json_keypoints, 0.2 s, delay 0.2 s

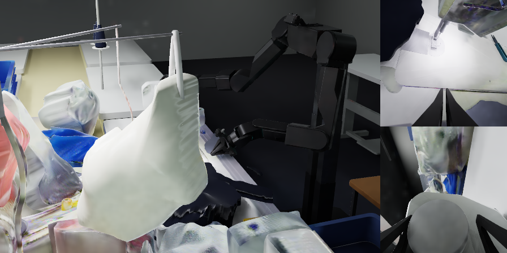R 551 -560 175, 95 25 -17, -18 3 -98, 88. L 444 22 42, 75 -29 -60, -2 -91 41, 4. Camera 1052 1840 859, -25 -91 -34, -96 27 0
{"right": {"points": [436.9, -589.9, 195.0, 561.1, -561.8, 227.8, 541.7, -558.7, 122.0]}, "left": {"points": [353.8, 57.3, 113.2, 443.4, 11.8, 46.6, 444.0, 33.2, 36.9]}}

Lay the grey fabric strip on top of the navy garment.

{"right": {"points": [447.7, -592.0, 237.6, 575.4, -561.3, 231.3, 525.1, -561.1, 135.8]}, "left": {"points": [345.2, 55.4, 119.3, 421.1, -12.9, 54.1, 431.2, 16.7, 43.2]}}
